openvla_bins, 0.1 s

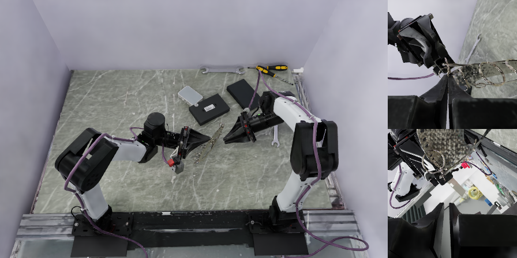R 115 34 876, -91 35 24, 42 84 35, 8. L 42 38 897, 98 21 -3, -13 71 70, 2. Camera 957, 2 -52 -86

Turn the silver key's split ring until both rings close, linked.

130 128 127 128 128 128 22 128 128 128 128 128 128 0
